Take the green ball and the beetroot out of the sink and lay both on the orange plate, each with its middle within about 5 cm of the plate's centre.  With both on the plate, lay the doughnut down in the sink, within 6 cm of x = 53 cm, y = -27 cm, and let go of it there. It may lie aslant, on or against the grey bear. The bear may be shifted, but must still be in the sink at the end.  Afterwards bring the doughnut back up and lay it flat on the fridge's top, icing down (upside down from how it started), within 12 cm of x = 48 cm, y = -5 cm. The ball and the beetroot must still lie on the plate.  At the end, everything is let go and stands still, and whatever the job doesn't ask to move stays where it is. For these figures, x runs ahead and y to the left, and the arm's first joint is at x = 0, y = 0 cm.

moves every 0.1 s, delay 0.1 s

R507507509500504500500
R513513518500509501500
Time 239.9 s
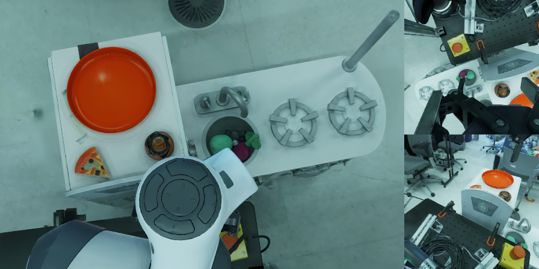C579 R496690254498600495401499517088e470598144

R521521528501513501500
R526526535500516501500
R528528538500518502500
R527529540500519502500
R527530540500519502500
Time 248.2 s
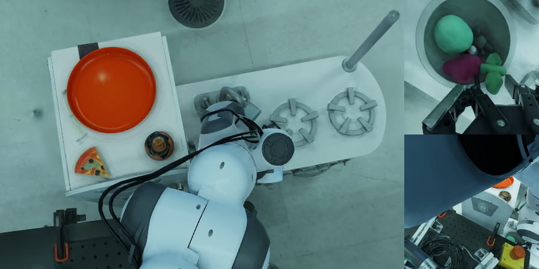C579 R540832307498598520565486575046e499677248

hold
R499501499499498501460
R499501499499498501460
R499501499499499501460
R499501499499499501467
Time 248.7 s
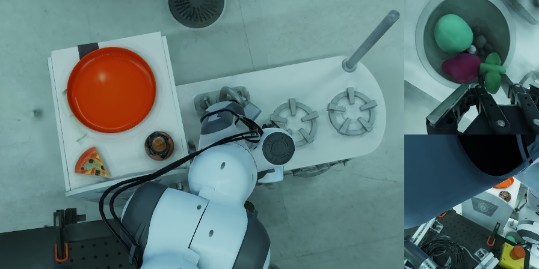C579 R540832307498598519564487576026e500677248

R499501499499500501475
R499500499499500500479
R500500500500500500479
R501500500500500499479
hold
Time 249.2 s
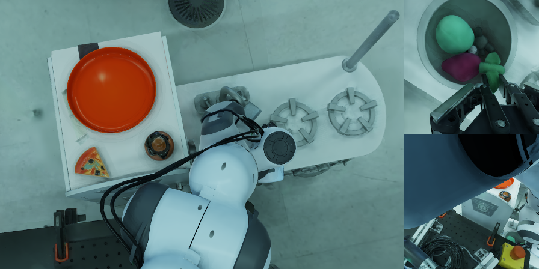C579 R540832307497598519563488576022e500676247

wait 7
R499488498
R498476497
R497462495
R494450493
R490434491
R487423490
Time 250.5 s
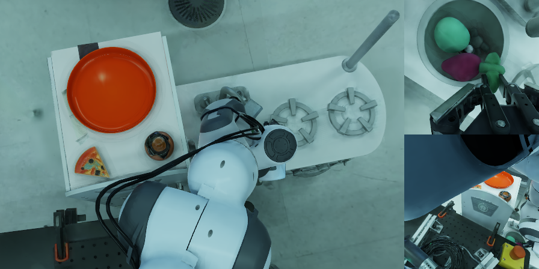C579 R541824308499598520563486576022e498669247

R483414488
R483432487
R480431485498501503490
R478429484498497507490
R478422484498493509490
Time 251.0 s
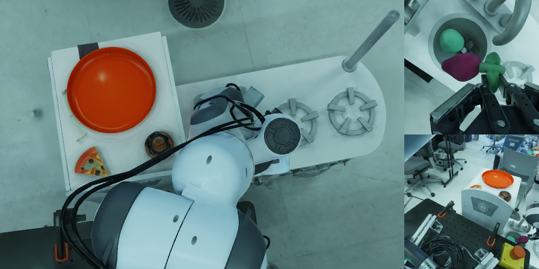C579 R539801309500598520562485577022e494649245

R477413486498490511490
R481431486498492509490
R480430486498491510490
R478430485498489510490
R477424487498487511490
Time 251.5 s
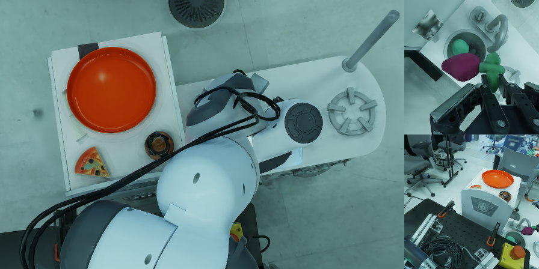C579 R536777309488598518555491583022e490631237

R477417489499486512490
R477412490500486512490
R476412491500486512490
R474413491500486512490
R469417494500485512490
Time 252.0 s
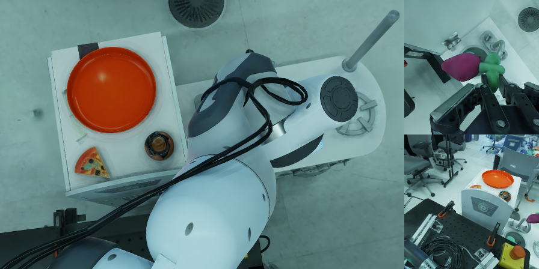C579 R530749310472595514542499591022e488617226

R466420497500484513490
R459426503500482513490
R454431506501481513490
R452447509501482512490
R452461511502484510490
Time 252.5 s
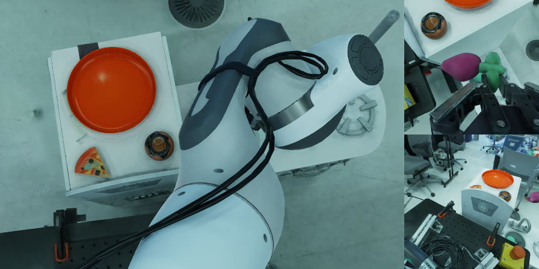C579 R515723312456589507525505597022e486610218

R454472511501486509490
R466482507501489506490
R465487508502490506490
R462491510502490506490
R456493513502489507490
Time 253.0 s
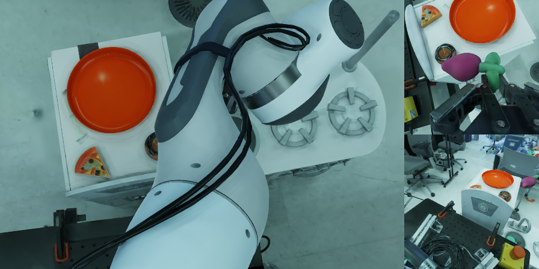C579 R502717315449586501514507599022e484609219

R464494512502491507490
R462496515502492507490
R459496516503493508490
R454496518503492508490
R462496515503494507490
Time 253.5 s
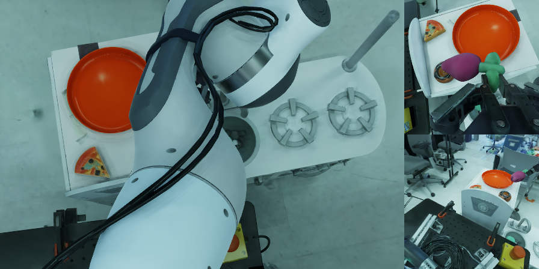C579 R488717319445584496505508600022e482611221

R461499515502493507490
R463501514502493508490
R463502514502494508490
R466503514502494508490
R474501511503495507490
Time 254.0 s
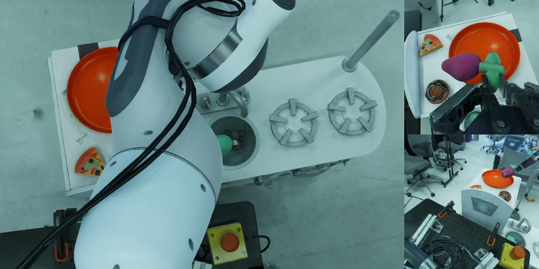C579 R475719323442581492498508600022e481613225

R480502509503496506490
R484502507503497505490
R486503506503497505490
R487503506503498504490
R487503507503498504490
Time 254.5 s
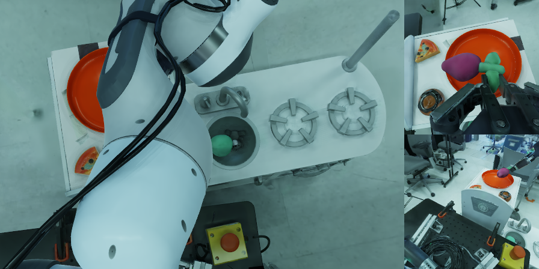C579 R470722324440580490496509600022e480616227

R488503507504498504490
R488503508504499504490
R489503508504499504490
R491501508505499503490
R493499508505499503490
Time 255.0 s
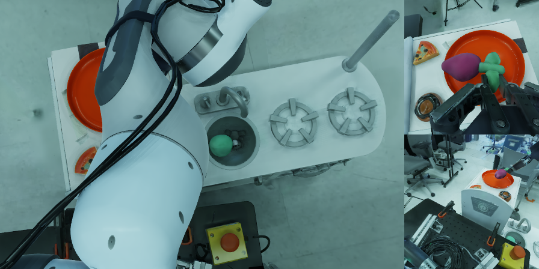C579 R468725324440579489495510599022e480617229

R494497508505499503490
R494496508504499503490
R494496507504499503490
R494496507504499503490
R496496506504499502490
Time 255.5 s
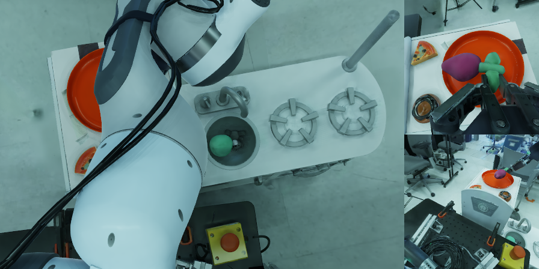C579 R467725325439578490494508600022e480617229

R498498504503500502490
R500499502
hold
hold
hold
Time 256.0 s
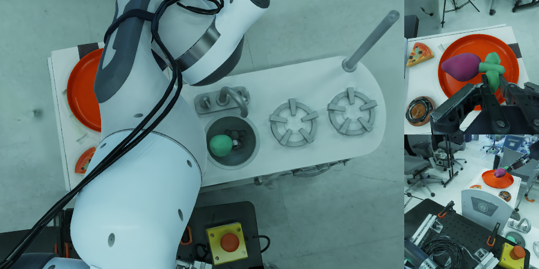C579 R467724326438578492494505600022e480617229

hold
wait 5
R500506500
R500510500
R500513501
R500512501
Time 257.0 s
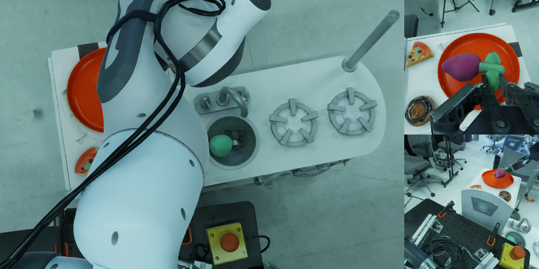C579 R467726326438578492494505600022e480617229

R500511502
R500510502
R500509502
R500506502
R500506502
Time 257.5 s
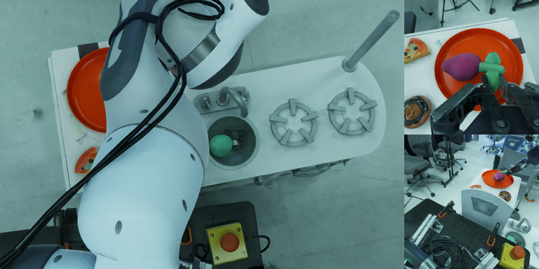C579 R467730326437578492494506600022e480619231

R500506502
R500504502
R500503502
hold
hold
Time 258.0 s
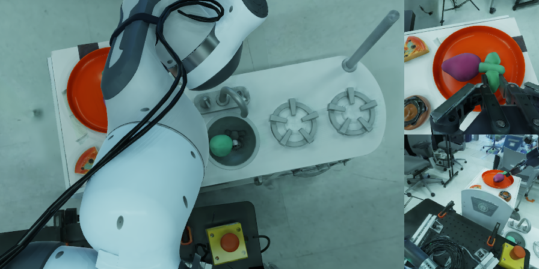C579 R467732326437578492494506600022e480620232

hold
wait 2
R500500501500500500517
R500500501500500500517
R500500501500500500517
R500500501500500500510
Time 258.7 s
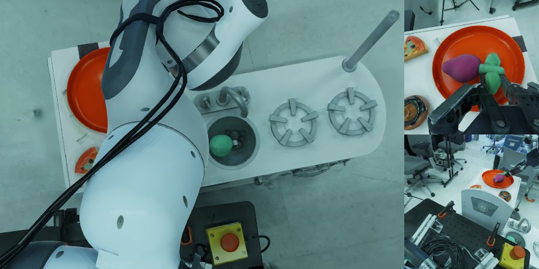C579 R467732326437578492494505600038e480620232

hold
hold
hold
hold
hold
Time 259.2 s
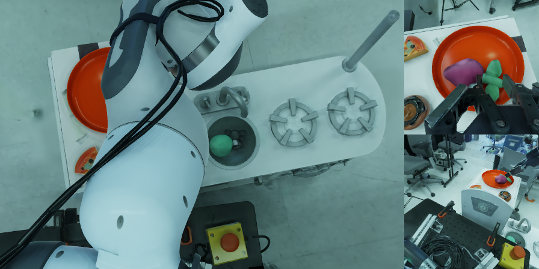C579 R467732327438578493494505600039e481619231

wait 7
R504486501
R508473501
R520468495502495498500
R532466486504491496500
R533473481504490495500
R539481475503490495500
R541488472502491495500
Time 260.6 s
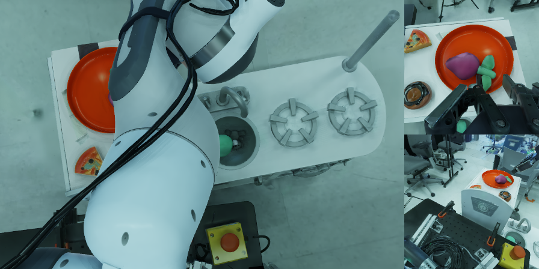C579 R475723328440580494489498599039e482618229

R545493469501492495500
R534495472500493496500
R535495471501493496500
R536495469502491496500
R542494467502490495500
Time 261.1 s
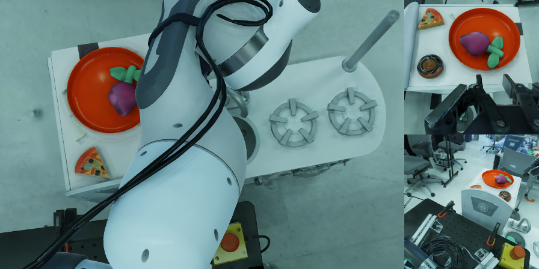C579 R489722323443582494482494598039e485616227

R532494470501492496500
R533498470502491495500
R534503469503489494500
R539507467504487493500
R540516468504488493540
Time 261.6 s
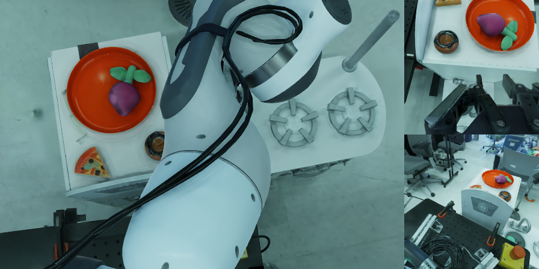C579 R502723317447585493471490595039e488616225

R539523470505489494540
R537530472504490494538
R531537476504491494529
R527543479503492494520
R523547482502492494512
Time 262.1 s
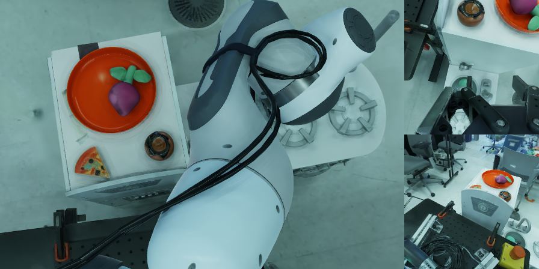C579 R515733310451587494462485591076e491617225

R516535485501494495500
R513536487500494495500
R511538488501494496500
R512543489501494495500
R509534490501495496500
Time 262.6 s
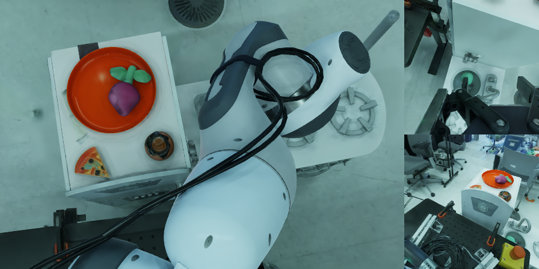C579 R519748308455589494457484589079e494622229

R507536491501495497500
R506538492502495497500
R505543493502495497500
R504533494502496498500
R503536494502496498500
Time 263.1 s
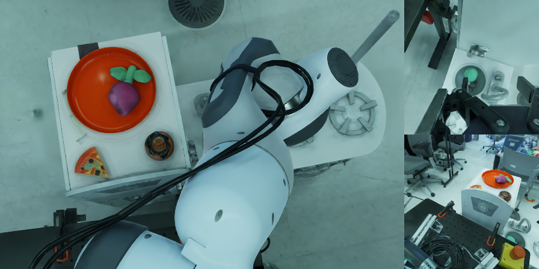C579 R521763306458590493452484586079e496628233

R503538496503496498500
R504542497503496498500
R503533498503497499500
R503535498503496499500
R504538501503496498500
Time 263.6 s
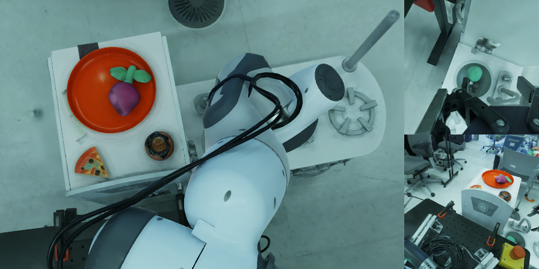C579 R521777304460591493448483584079e498635237

R504543502504496498500
R503533502503497499500
R502536502502497499500
R503539503502497499500
R503544505503496499500
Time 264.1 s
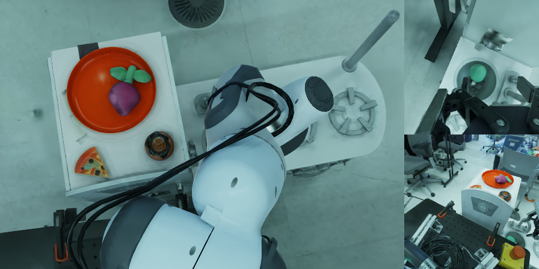C579 R521790303461592494445483582079e500643240

R502535505503497499500
R502538505502498499500
R501539506
R501544507
R501535506
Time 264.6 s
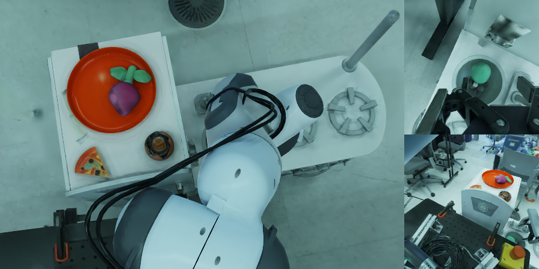C579 R520804304462592494444482581079e502654243

R501537506
R501536507
R501535508
R500533507
R501526506
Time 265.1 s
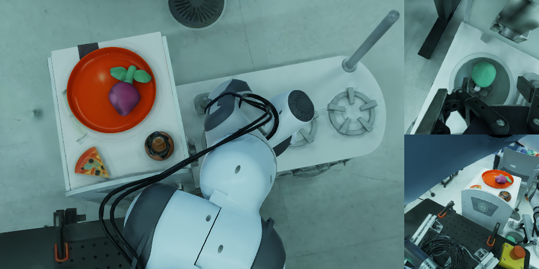C579 R519817305462592494443482581079e503665245

R501521506
R502517506
R502514505
R502512504
R502512504
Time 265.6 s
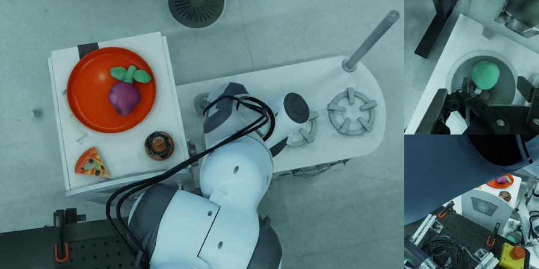C579 R519824306462592494443482580079e503672246

R501511503
R501511503
R501510502
R501507502
R502504502
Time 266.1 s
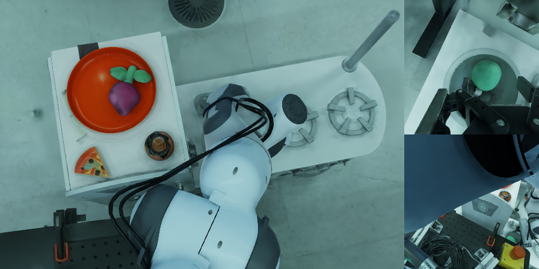C579 R519827306462592494443482580079e503675246

R502502502
R502501501
hold
hold
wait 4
R498510500500498500500
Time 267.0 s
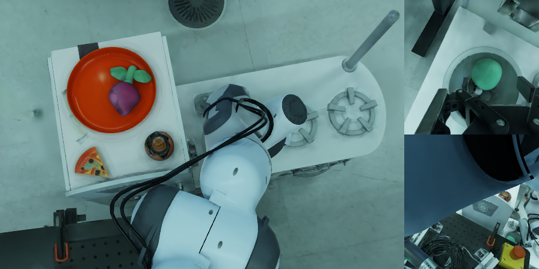C579 R519828307462593495443481580079e503678246

R496521500501497500500
R497520500
R496525500501497499500
R497524501
R498521502
R498519503
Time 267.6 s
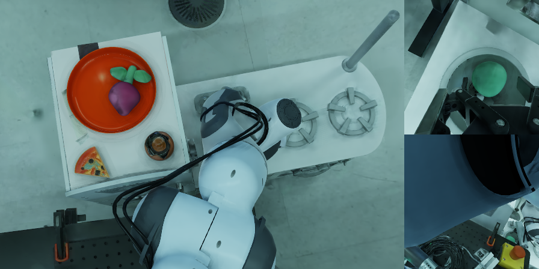C579 R517836306462592495442480579079e502683246

R499517503
R500512502
R500511502
R499510501
R499509501
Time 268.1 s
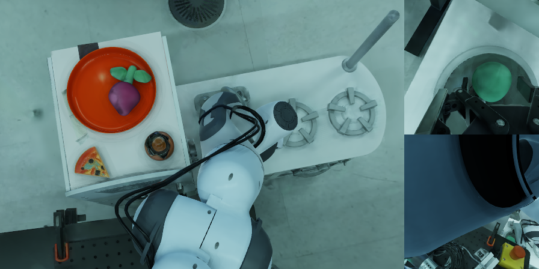C579 R516840307462592496442480579079e502689245

R498510500
R498510500
R499508500
R500505500
R500503500
